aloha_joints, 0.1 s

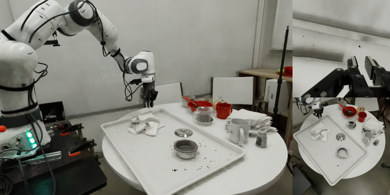R joints 26 51 -17 -93 18 140 87, 663 131 84, -2 -2 -100, 100 9 -2, 21. Camera 47 -792 485, 51 81 -29, 83 -56 -7
[0.459, 0.889, -0.294, -1.617, 0.318, 2.442, 1.512, 0.23]

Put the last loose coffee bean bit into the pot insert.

[0.435, 0.913, -0.271, -1.591, 0.334, 2.461, 1.504, 0.23]
